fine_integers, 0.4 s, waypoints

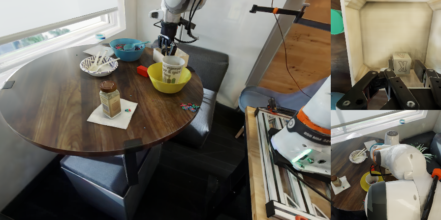R 594 -222 39, 0 1 -100, -78 62 0, 41. Camera 365 513 371, 19 -73 -66, -93 -34 11
59350,-22160,3880,-13584,28262,62,4106

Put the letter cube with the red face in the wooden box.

60629,-23046,10437,-12087,28687,5,5781
